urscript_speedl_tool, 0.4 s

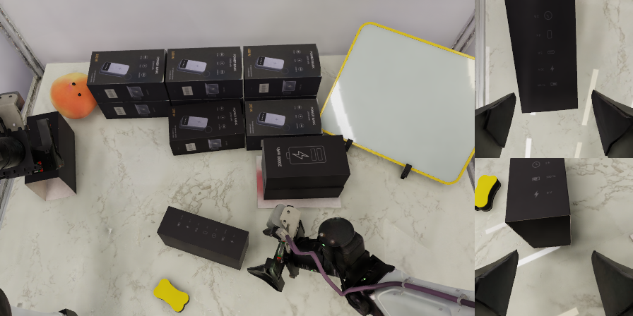R 33 786 200, -88 36 31, 38 11 92, 84. L -437 721 369, -5 82 56, 98 -5 17, 86. Camera 850, -2 89 47, 100 2 0

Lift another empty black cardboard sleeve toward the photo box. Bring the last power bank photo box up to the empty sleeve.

speedl(in_tool([-0.012, -0.015, 0.013, 0.06, -0.02, -0.07]), a=5) # right
rq_move(9) # right
speedl(in_tool([-0.014, 0.008, 0.012, -0.04, -0.05, 0.03]), a=5) # left
rq_move(2) # left
